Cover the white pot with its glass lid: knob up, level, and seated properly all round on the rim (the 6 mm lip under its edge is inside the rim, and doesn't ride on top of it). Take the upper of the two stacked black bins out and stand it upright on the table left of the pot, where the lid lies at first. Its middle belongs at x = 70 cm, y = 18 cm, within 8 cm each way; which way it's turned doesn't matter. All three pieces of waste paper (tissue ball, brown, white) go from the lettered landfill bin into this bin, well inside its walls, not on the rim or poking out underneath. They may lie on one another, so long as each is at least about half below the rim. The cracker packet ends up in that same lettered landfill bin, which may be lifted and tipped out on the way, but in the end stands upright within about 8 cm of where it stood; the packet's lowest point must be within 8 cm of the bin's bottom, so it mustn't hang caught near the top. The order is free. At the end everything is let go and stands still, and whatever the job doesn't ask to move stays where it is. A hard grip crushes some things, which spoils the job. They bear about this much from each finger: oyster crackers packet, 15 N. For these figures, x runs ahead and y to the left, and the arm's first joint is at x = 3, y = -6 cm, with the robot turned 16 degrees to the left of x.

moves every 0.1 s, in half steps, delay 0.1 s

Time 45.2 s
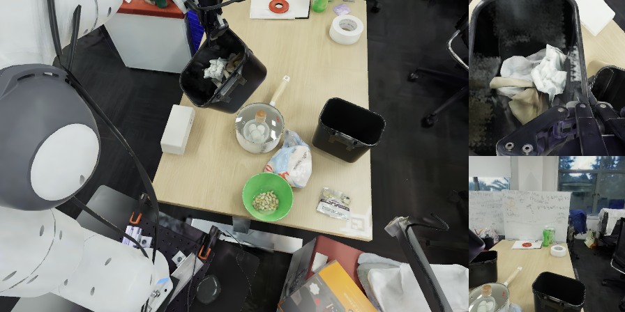C564 R481627394498600495450504586004e435553288

R546500589515514478496
R552502599516516477496
R541504584513512482496
R542510587513512482496
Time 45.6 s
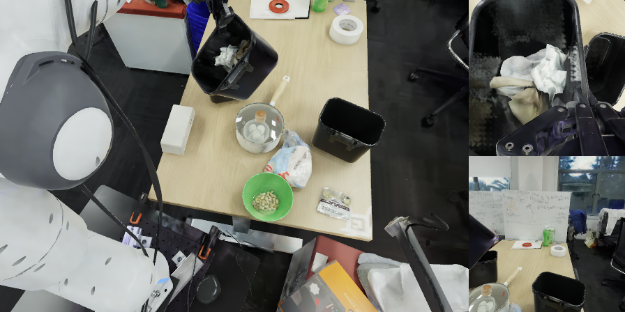C564 R487626404508600500457503590004e436555293

R547512592514512480496
R552512599516514477496
R542512583513510482496
R543512585514512480496
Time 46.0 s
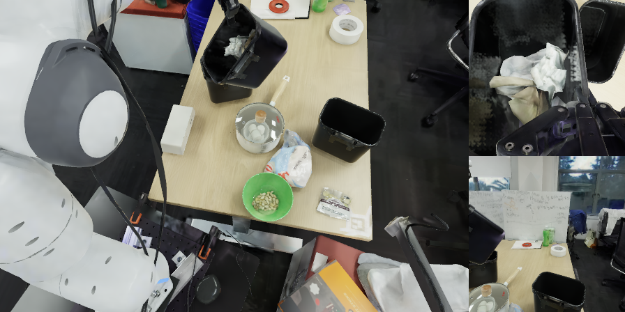C564 R494627414518598504463503593004e438558299

R547512592516512481496
R552512599518514477496
R541512584513510482496
R544512588514510480496
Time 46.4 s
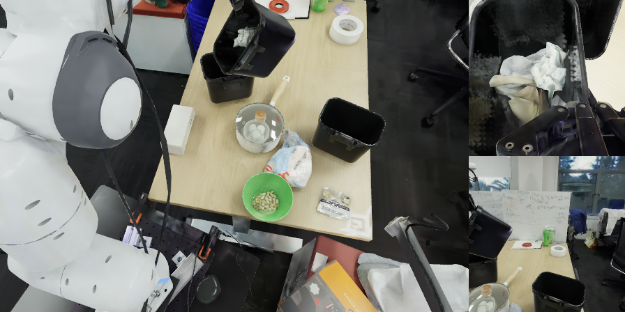C564 R499628424528596508470501595004e439562306

R549512592515512478496
R553512601516514477496
R543512585513510482496
R545516591514510480496
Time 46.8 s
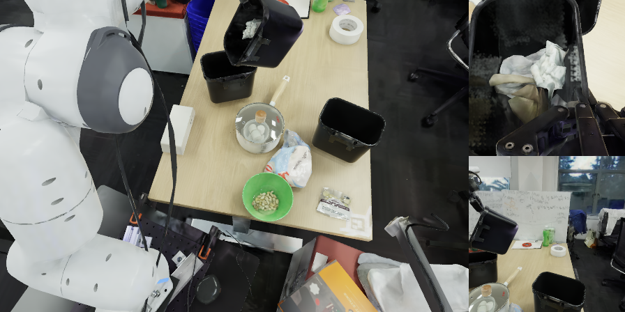C564 R505630434538592510477498597004e441568314

R550516593517512475496
R554516595518514473496
R546526584519508465496
R538532574518500458496
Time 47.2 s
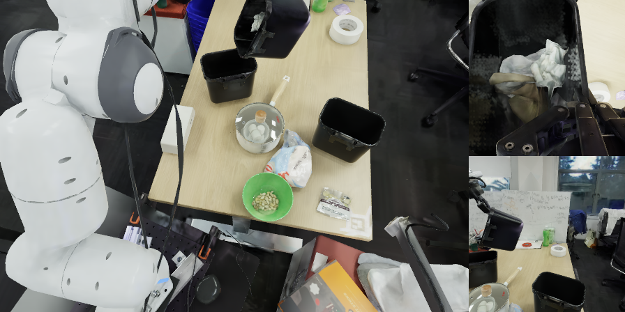C564 R512631444549586512485495599004e441575322

R526538552517496451496
R512542530516494448496
R495548511515494450496
R482554496515492452496
